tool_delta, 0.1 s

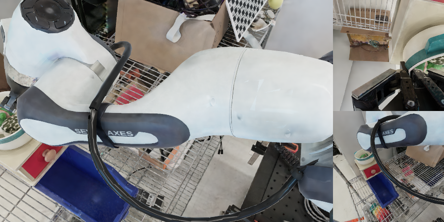R -338 556 393, -51 84 18, -32 0 -95, 6. Camera 847, 0 84 54, 100 0 0

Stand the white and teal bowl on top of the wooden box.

R500500500500500500523
